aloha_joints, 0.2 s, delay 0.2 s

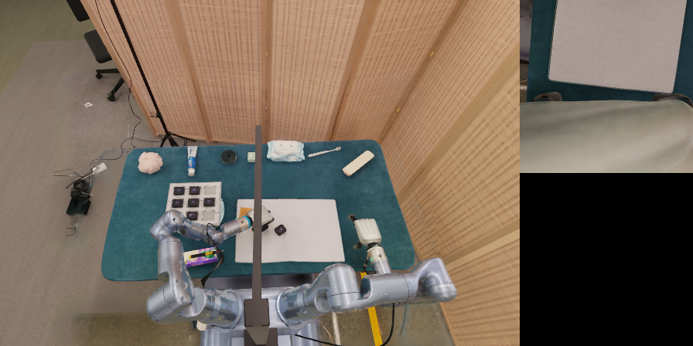R joints 5 -65 -1 -98 -85 78 -15, 287 -392 142, 23 38 -90, 95 9 29, 103, tips -24 69 138, -34 157 144, -32 80 87, -47 77 77, -62 78 66. L joints -68 -98 -4 -78 59 35 38, 371 -22 37, -11 -8 -99, 50 -87 2, 48, tips 1 87 125, 17 130 143, 24 77 98, 36 78 78, 52 78 69. Camera -129 -8 1287, 53 -1 -85, -3 -100 -1
[-1.186, -1.710, -0.078, -1.360, 1.030, 0.604, 0.663, 0.49, 0.001, 0.087, 0.125, 0.017, 0.130, 0.143, 0.024, 0.077, 0.098, 0.036, 0.078, 0.078, 0.052, 0.078, 0.069, 0.092, -1.136, -0.017, -1.707, -1.477, 1.357, -0.258, 1.00, -0.024, 0.069, 0.138, -0.034, 0.157, 0.144, -0.032, 0.080, 0.087, -0.047, 0.077, 0.077, -0.062, 0.078, 0.066]

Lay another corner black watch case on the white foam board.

[-1.180, -1.771, -0.078, -1.282, 1.069, 0.596, 0.630, 0.31, 0.001, 0.087, 0.125, 0.017, 0.130, 0.143, 0.024, 0.077, 0.098, 0.036, 0.078, 0.078, 0.052, 0.078, 0.069, 0.092, -1.136, -0.017, -1.707, -1.477, 1.357, -0.258, 1.00, -0.024, 0.069, 0.138, -0.034, 0.157, 0.144, -0.032, 0.080, 0.087, -0.047, 0.077, 0.077, -0.062, 0.078, 0.066]
